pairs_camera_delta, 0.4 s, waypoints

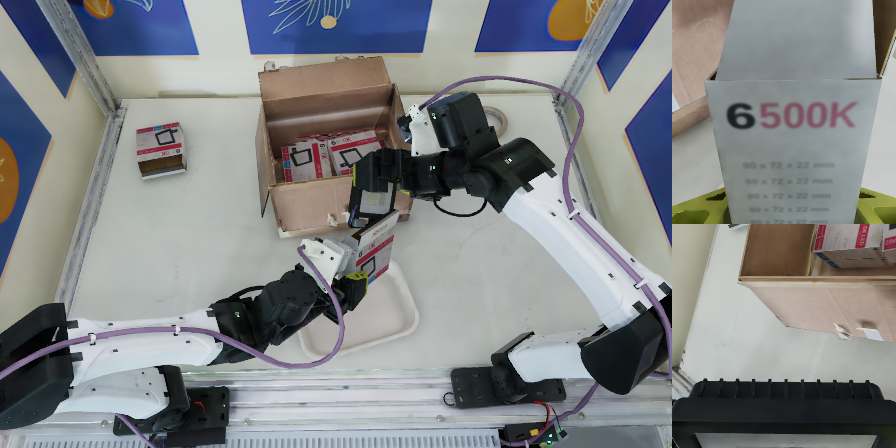R 70 -69 797, -68 5 74, 74 5 67, 90. L 28 80 835, 66 -39 65, 75 42 -51, 37. Camera 942, -1 -51 -86

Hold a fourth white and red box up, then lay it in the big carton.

R: position x=-6 y=-17 z=-23 rotation rx=+5.6 ry=-3.7 rz=+1.4 grip=-18 | L: position x=+6 y=-8 z=-9 rotation rx=+0.4 ry=+2.3 rz=+0.7 grip=-11
